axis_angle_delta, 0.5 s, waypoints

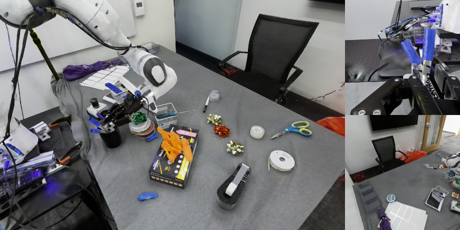R 317 -174 134, -96 0 -27, 2 100 -7, 29. Camera 255 -751 616, 41 63 -66, 81 -59 -5

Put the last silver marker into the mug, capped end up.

position: 4.3 -0.1 5.7; rotation: 0.40 0.48 -0.78 0.1; gripper: 2.9
